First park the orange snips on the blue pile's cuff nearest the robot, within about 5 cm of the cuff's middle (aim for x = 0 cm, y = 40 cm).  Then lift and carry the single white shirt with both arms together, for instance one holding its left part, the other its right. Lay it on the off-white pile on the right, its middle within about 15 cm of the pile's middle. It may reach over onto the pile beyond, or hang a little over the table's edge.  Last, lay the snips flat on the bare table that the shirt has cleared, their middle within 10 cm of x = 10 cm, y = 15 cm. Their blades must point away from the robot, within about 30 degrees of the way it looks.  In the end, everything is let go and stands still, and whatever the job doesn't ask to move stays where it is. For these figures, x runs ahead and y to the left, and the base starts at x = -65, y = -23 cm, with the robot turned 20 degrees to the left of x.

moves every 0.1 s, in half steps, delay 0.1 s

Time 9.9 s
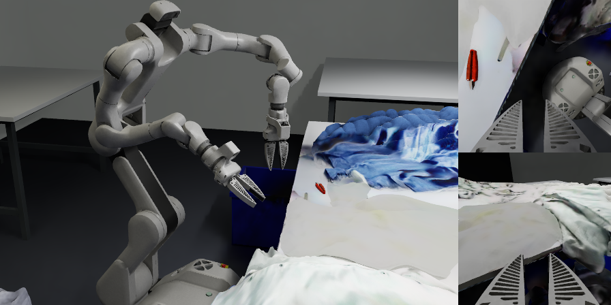C519 R524688658569553451442501419047e392648739 L546695751501600500403501474040e541576818 E500539

B518514494
B518514494
B518513494
B518513494
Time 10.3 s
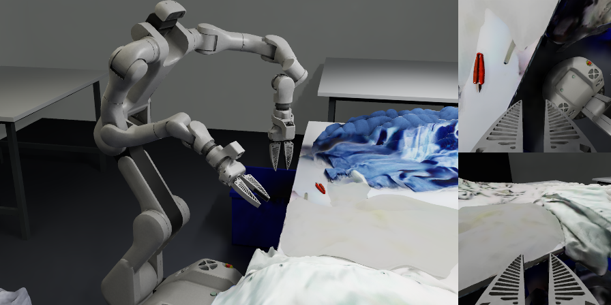C519 R528688658569553450441501419047e397648740 L551695751501600500403501475040e546576818 E500539

B518513494
B518513494
B518514495
B518514495
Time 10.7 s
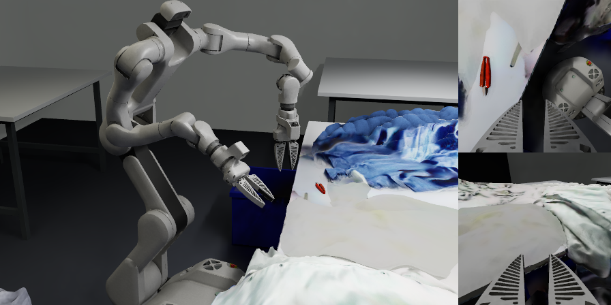C519 R531688657568553449440501420047e402648741 L556695750501600500403501476040e552576817 E500539

B518514495
B518514494
B518513494
B518513494
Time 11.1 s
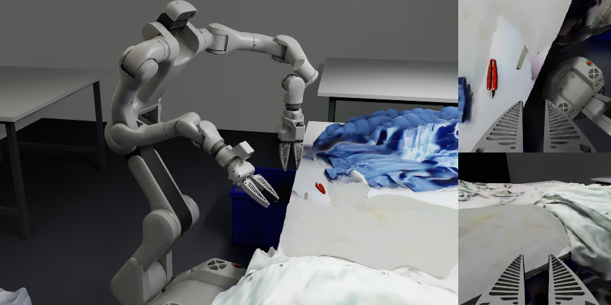C519 R535688657567553449439501421047e406648742 L560695750501600500403501478040e558576817 E500539

B518513494
B518513494
B518514495
B518514495
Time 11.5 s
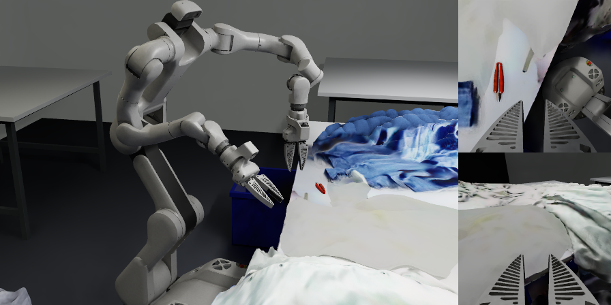C519 R539688657567553448438501421047e411648743 L565695749501600500402501479040e563576816 E500539

B518514495
B518514494
B518513494
B518513494
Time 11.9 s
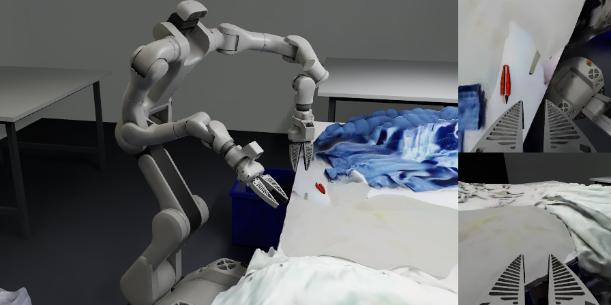C519 R543688656566553447437501422047e416648745 L570695748501600500402501480040e569576816 E500539

B518513494
B518514494
B518514494
B518514494
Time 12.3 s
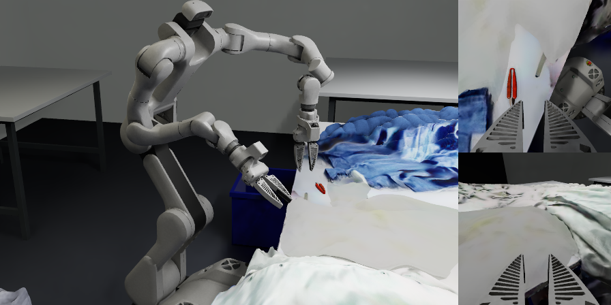C519 R546688656566553446436501423047e420648745 L574695747501600500402501481040e574576815 E500539

B518514494
B518514495
B518514495
B518513495
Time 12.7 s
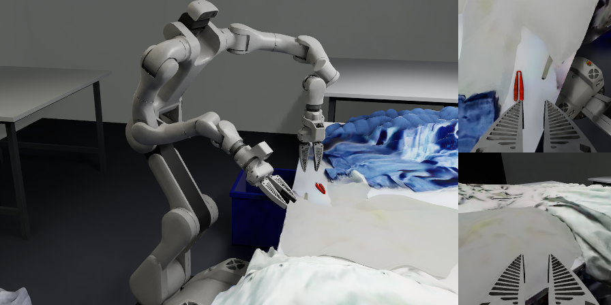C519 R550688655565553446435501424047e425648747 L580695746501600500402501482040e580576814 E500539

B518513494
B518513494
B517514494
B517514494
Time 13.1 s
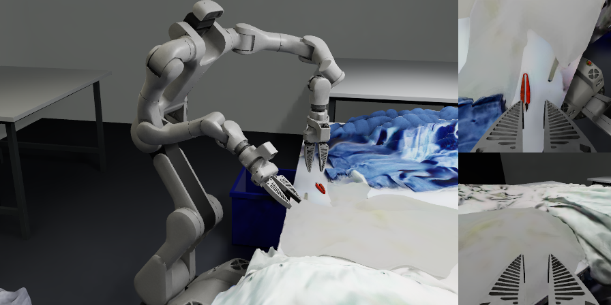C519 R554688655564553445435501424047e430648747 L584695746501600500401501483040e585576813 E500539

B517514494
B518514494
B514511496
B510508498
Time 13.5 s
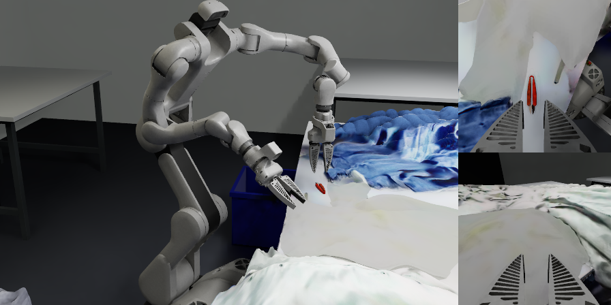C519 R557688654564553444434501425047e434648748 L588695745501600500401501484040e590576812 E500539

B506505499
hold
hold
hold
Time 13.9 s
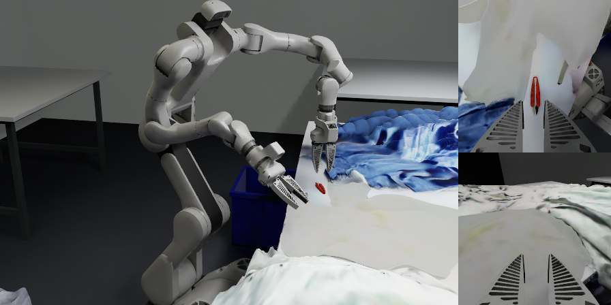C519 R559688654563553444433501425047e437648749 L591695744501600500401501485040e593576812 E500539

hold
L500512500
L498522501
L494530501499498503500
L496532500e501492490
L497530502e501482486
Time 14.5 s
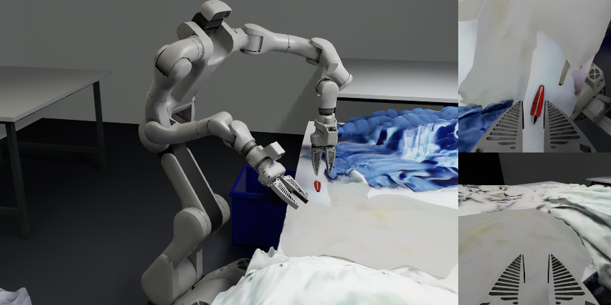C519 R559688654563553444433501425047e437648749 L590700745500600500401500485040e593578812 E500539

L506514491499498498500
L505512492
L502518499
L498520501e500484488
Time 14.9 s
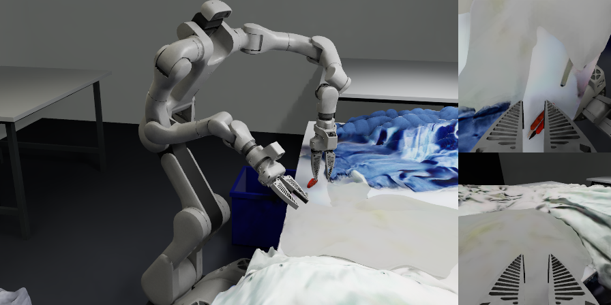C519 R559688654563553444433501425047e437648749 L591703745500600500401500484040e593576810 E500539

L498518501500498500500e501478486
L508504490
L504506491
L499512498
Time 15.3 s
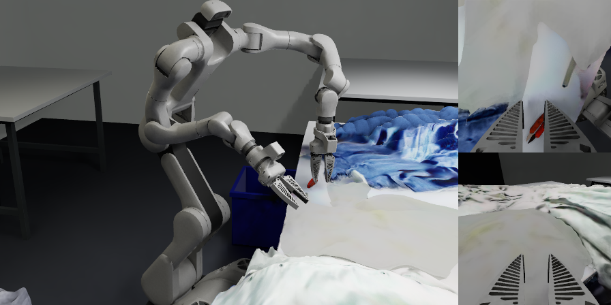C519 R559688654563553444433501425047e437648749 L591707745500600500402500483040e593574808 E500539

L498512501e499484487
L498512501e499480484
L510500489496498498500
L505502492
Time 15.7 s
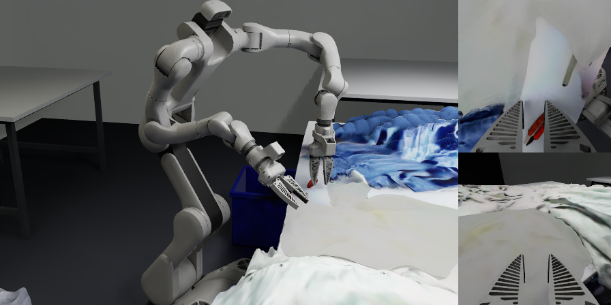C519 R559688654563553444433501425047e437648749 L590710745500600500402500483040e593573806 E500539

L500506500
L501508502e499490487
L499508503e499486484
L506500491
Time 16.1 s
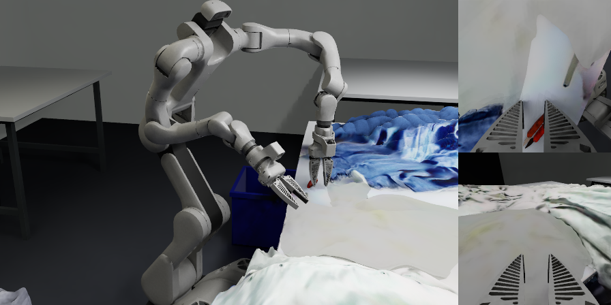C519 R559688654563553444433501425047e437648749 L590711746500600500402500482040e593572805 E500539

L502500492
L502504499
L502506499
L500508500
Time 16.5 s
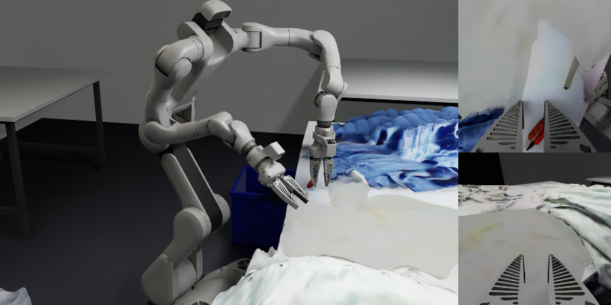C519 R559688654563553444433501425047e437648749 L590711745500600499402500482040e593571804 E500539

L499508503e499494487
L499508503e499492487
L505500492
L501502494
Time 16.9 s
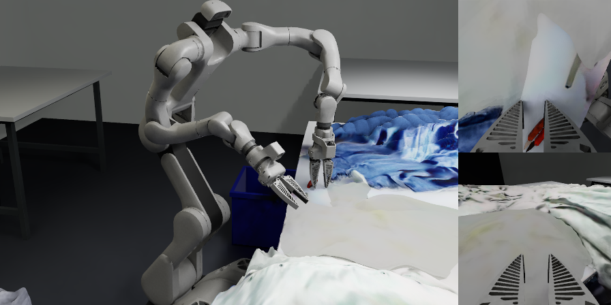C519 R559688654563553444433501425047e437648749 L590713746500600500402500482040e593571803 E500539

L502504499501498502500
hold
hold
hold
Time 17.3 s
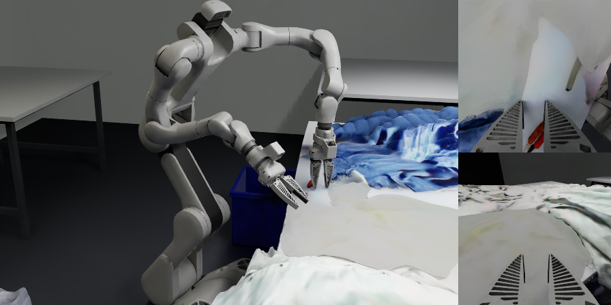C519 R559688654563553444433501425047e437648749 L590713745500600499402500482040e593570802 E500539

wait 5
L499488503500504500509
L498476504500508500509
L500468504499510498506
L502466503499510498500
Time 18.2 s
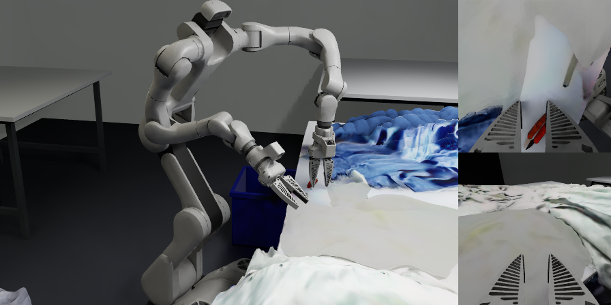C519 R559688654563553444433501425047e437648749 L589711746499600500401499485047e593569803 E500539

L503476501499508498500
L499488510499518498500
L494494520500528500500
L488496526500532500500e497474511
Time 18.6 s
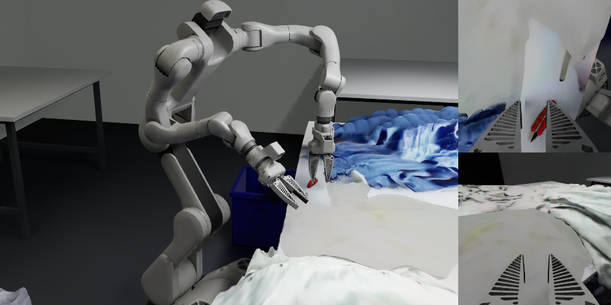C519 R559688654563553444433501425047e437648749 L589708747500600500400500495048e593566805 E500539

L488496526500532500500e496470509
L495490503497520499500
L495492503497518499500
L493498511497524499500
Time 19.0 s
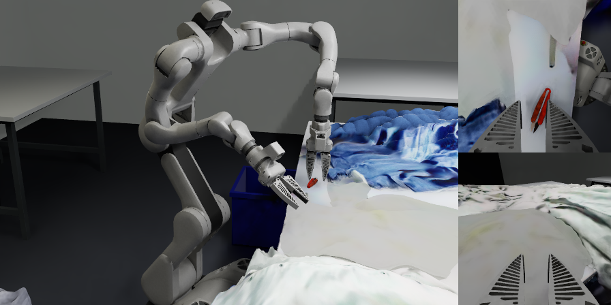C519 R559688654563553444433501425047e437648749 L587707752499600501401499514048e592563807 E500539

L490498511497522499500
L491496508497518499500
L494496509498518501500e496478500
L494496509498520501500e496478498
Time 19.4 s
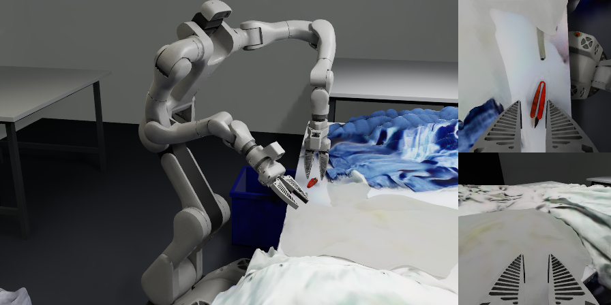C519 R559688654563553444433501425047e437648749 L585708756499600501404499528048e592561809 E500539

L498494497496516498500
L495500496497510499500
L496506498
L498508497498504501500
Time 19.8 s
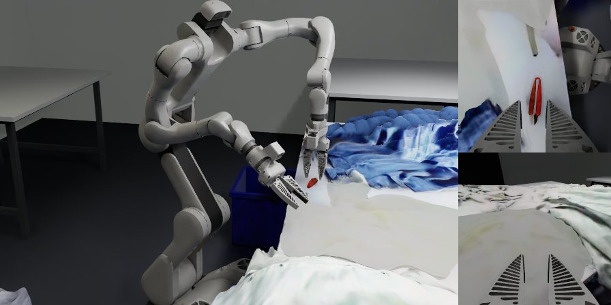C519 R559688654563553444433501425047e437648749 L585708758500600501407499536048e592559809 E500539

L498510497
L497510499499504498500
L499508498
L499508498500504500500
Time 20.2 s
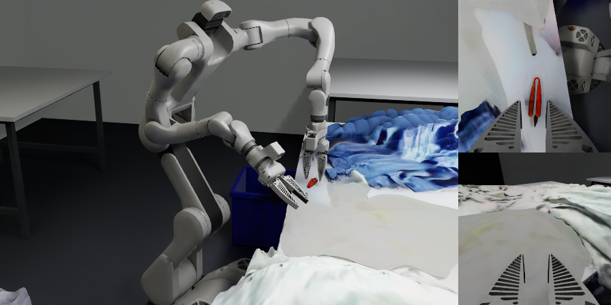C519 R559688654563553444433501425047e437648749 L585709758500600501408500538048e592560808 E500539

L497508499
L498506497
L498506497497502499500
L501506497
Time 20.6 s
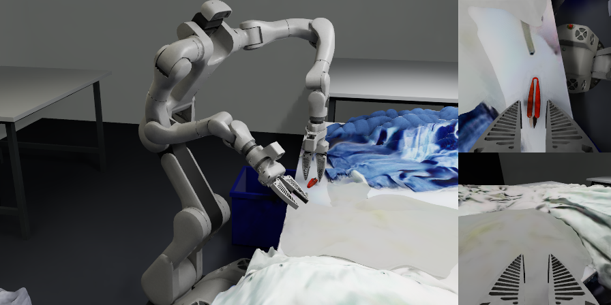C519 R559688654563553444433501425047e437648749 L584711758500600501408499540048e592560807 E500539

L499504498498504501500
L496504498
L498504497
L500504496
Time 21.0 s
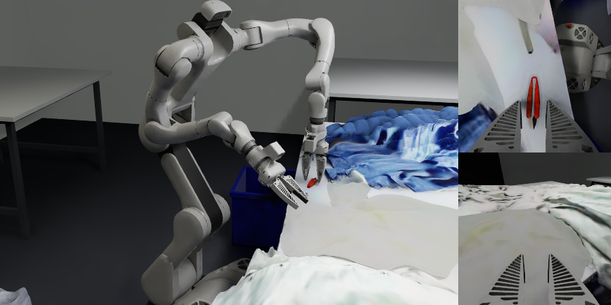C519 R559688654563553444433501425047e437648749 L584712759499600501409499541048e592561808 E500539

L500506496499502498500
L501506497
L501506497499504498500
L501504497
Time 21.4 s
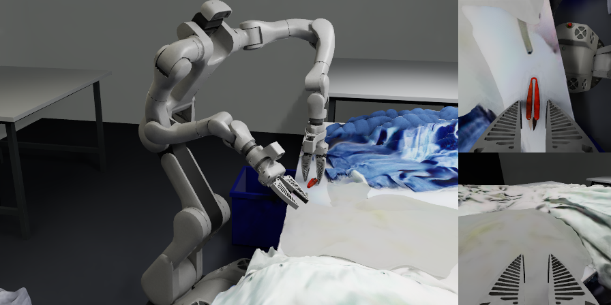C519 R559688654563553444433501425047e437648749 L584713759500600501409500542048e592561807 E500539

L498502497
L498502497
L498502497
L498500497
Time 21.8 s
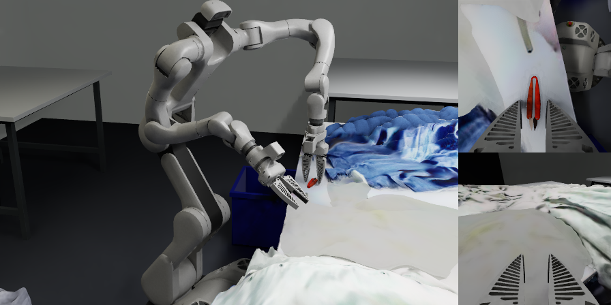C519 R559688654563553444433501425047e437648749 L584713759500600501409500542048e592561807 E500539

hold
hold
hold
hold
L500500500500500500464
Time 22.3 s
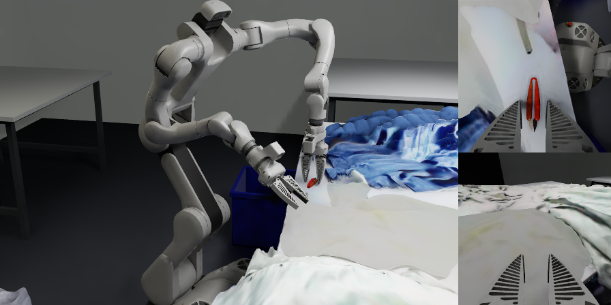C519 R559688654563553444433501425047e437648749 L584713759500600500410500543048e592561807 E500539

L500500500500500500464
L500500500500500500481
L500500500500500500492
L500500500500500500492
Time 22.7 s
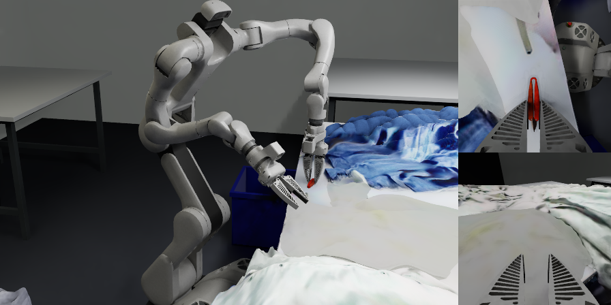C519 R559688654563553444433501425047e437648749 L584713759500600500410500543021e592561807 E500539

L500500500500500500492
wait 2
R509502492500502500500 L503490501
R518502484498504501500 L506482501498498501490
R527500479497506499500 L506476501
R527500479 L506474501
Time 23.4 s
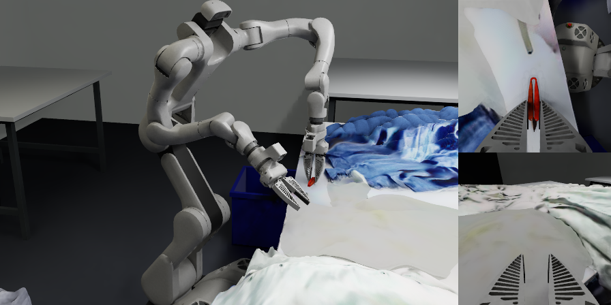C519 R561689653562553443432500427047e440649748 L584711759500600500409500542021e592560808 E500539

R527498479499504498500 L507474503
R526498474499506498500 L508474505500498500490
R524498471499508498500 L509474506
R517496478e519510481 L506482506
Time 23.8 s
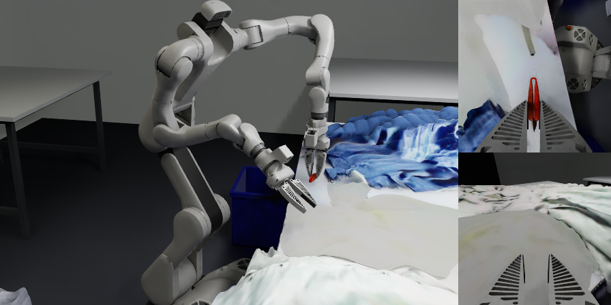C519 R566690650561553441430501428047e446650747 L585706758500600499409500542021e591557811 E500539

R516496476e516510476 L510488508502496499490
R521498477497504499500 L514488510500494500490
R525498475497506499500 L515486509501494502490
R527498476499506498500 L514486508501494502490
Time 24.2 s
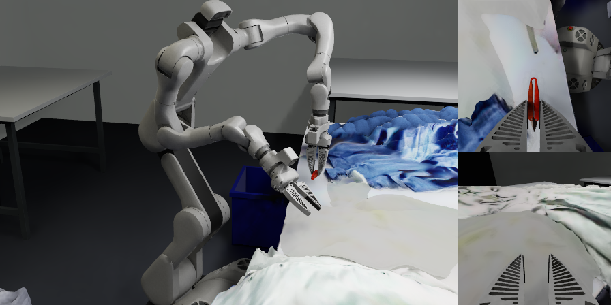C519 R569691646559553439428500431047e450651744 L587704760500600499408500540021e591555813 E500539

R527496476 L519488505
R526496474499506498500e526508477 L519488507497494499490
R524496471497508499500e525506475 L520486506497494499490e497498525
R521494480 L514490503
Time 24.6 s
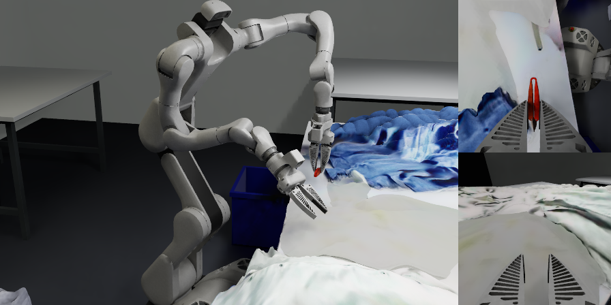C519 R573692642556552436425500434047e456652741 L590702761499600498407500537021e590553816 E500539

R525496487 L512490504500496500490
R527498483499504498500 L514490508
R529498478498506497500 L520488509500494500490
R527496476500506496500e525502480 L520488509500494500490
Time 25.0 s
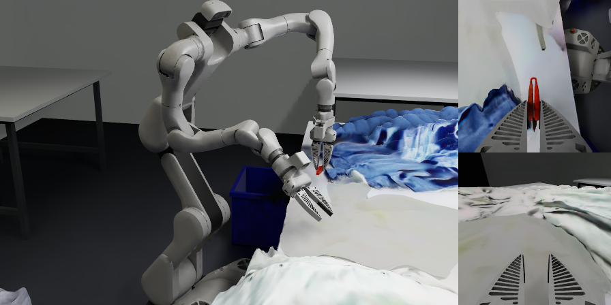C519 R577692639555552435424499435047e459652739 L592700761499600497407500536021e590553818 E500539

R525496475e525504475 L521488508498494501490
R526496474499504498500 L520488506
R526498474499506498500 L519488505497494499490
R519496481 L514492503
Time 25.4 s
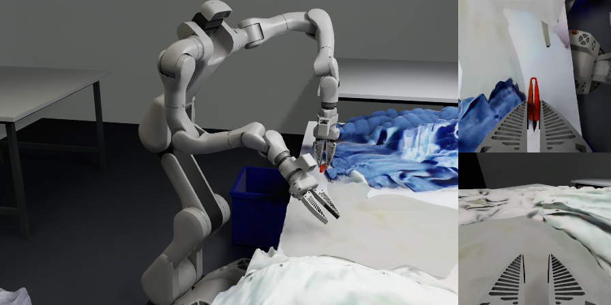C519 R582693635554551433422500437047e465653735 L595698763499600497405500532021e589552821 E500539

R518496480499504498500 L515494505500496500490
R520498476497506499500e522500475 L518494506500496500490
R524496474497506499500e525500473 L520494506498494501490
R530494477499504498500 L520496506498494501490
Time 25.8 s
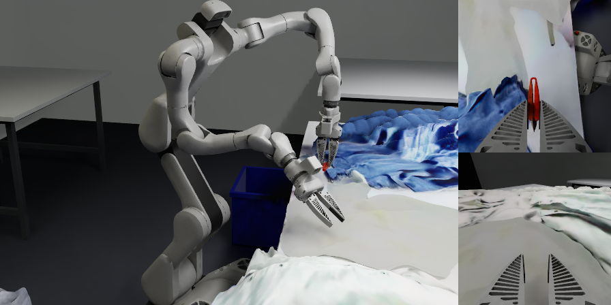C519 R585694631551551431420499440047e469652733 L598697764499600496405500530021e589551823 E500539

R529496478499504498500 L522496505497494499490
R529498478499506498500 L519496505497494499490
R525498475499506498500 L518494506498494501490
R518494480e517498478 L515496505
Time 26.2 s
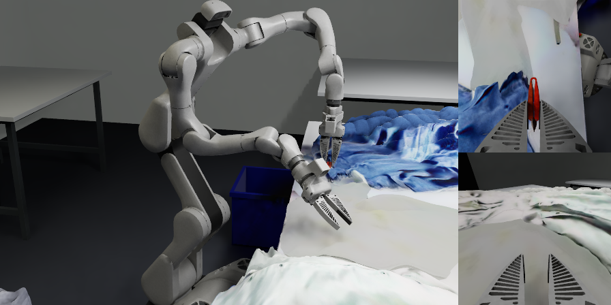C519 R591694628550550429418499442047e475652730 L601696765499600495404500527021e589551825 E500539

R517494478499504498500e518498475 L517498504500496500490
R524496478499504498500 L519498505500494500490
R530496479499504498500 L520500506498494501490e499510514
R530496479499506498500 L519500507498494501490e499510517
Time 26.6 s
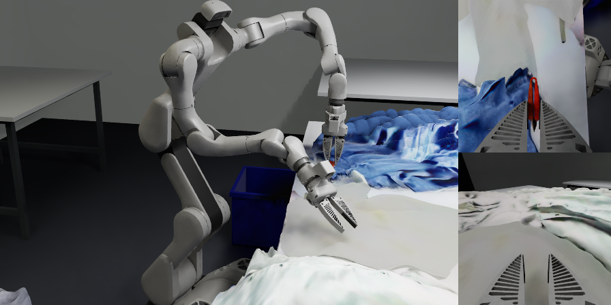C519 R594695624548550428417499445047e479651726 L605696766499600494403500524021e588551826 E500539

R529496478498506497500 L515502509498492501490
R525494475498506497500 L518502510498492501490
R522494475499506498500 L519502507498494501490
R520492478 L515502505
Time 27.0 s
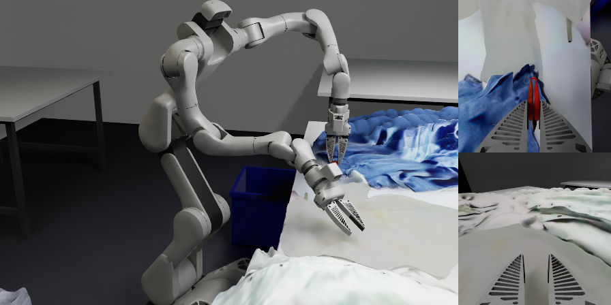C519 R599696621546549426415500447047e485649724 L608696767499600493402500520021e588553828 E500539

R518492480499504498500e520492478 L509506506
R515494479e518492480 L508508505500496500490
R517494482497504499500 L506510506
R518494487 L505510504
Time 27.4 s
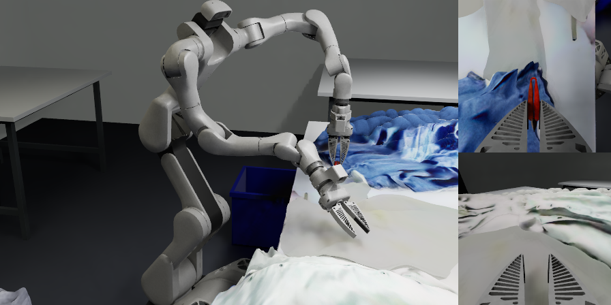C519 R601696618544549425414500449047e489647721 L610697768499600492402500519021e588553829 E500539

R516494488 L504508502
R515492486499502498500 L506508501
R512494485 L506506501500496500490
R510492486499504498500 L504506502
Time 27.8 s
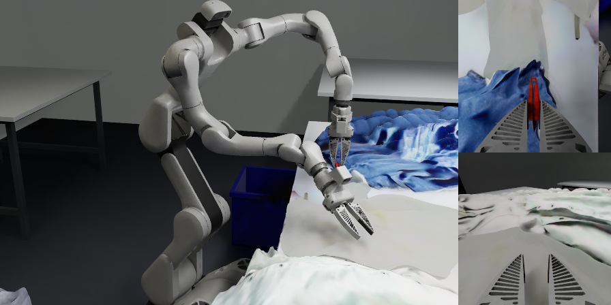C519 R604697617543549424413500450047e492645720 L611699768499600492402500518021e589554828 E500539

R509494488 L502506503
R509492488 L502506503
R507492489 L502504503
R507492489 L503504501
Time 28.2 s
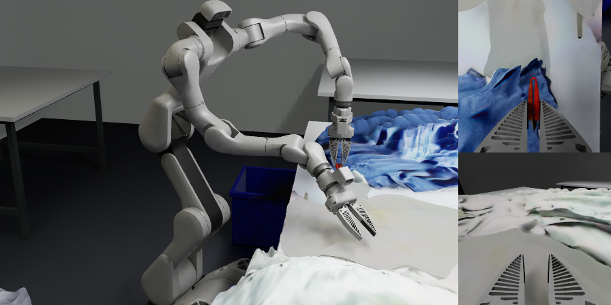C519 R605697615543548424413500451047e494644719 L612700768499600492401500517021e589555828 E500539

R507494489499504498500 L503504501
R508494490 L501504502
R506492491e504496488 L501504502
R504492491e502498487 L503504501498498501490
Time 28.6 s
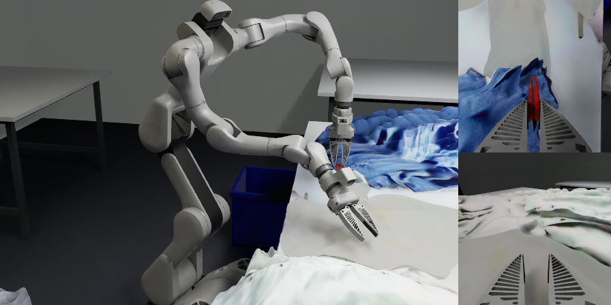C519 R607697614542548423412500453047e496643719 L612700768499600492401500517021e589555828 E500539

R506494491 L504502502
R509496495 L502502503
R509496495 L502504503
R507494496 L502504503
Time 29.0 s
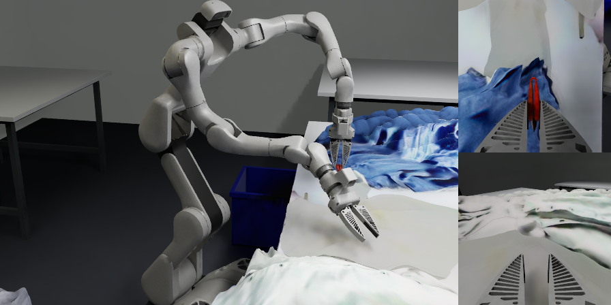C519 R607697613541548422412500453047e496643717 L612701768499600491401500516021e589556828 E500539

R509494495 L502504503
R509496495499502498500 L502504503
R509496495 L502504503
R510496496 L501504502
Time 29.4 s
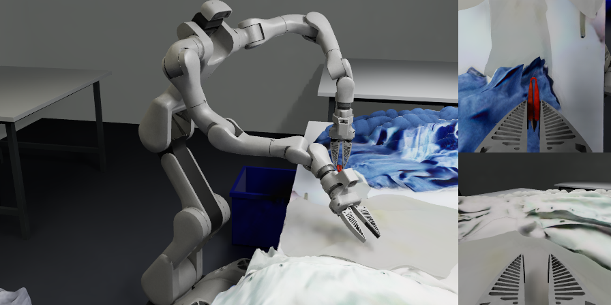C519 R608697612541548422411500453047e497642716 L613701769499600491401500516021e589556828 E500539

R508494498
R504492500
R503492498
R503494498
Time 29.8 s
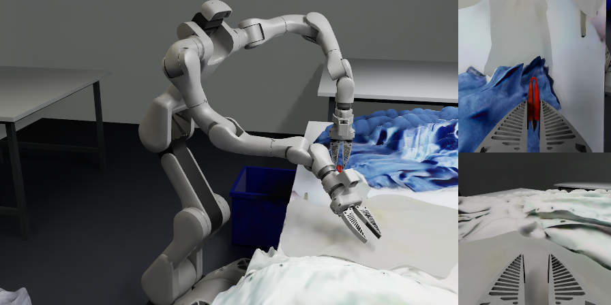C519 R608697612541547422411500454047e498642716 L613702769499600491401500516021e589556828 E500539

R502496499
hold
L500498500500498500528
L500498500500498500528
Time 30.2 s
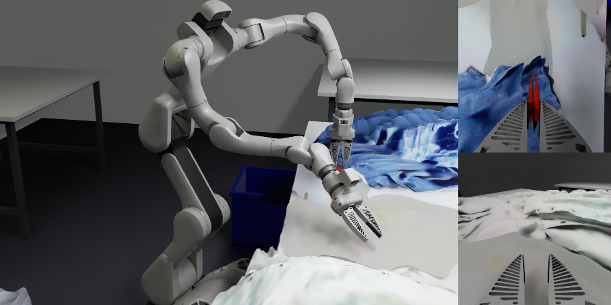C519 R609696612541547422411500454047e498642716 L613702769499600491401500516025e589556828 E500539

L500500500500498500520
hold
hold
hold
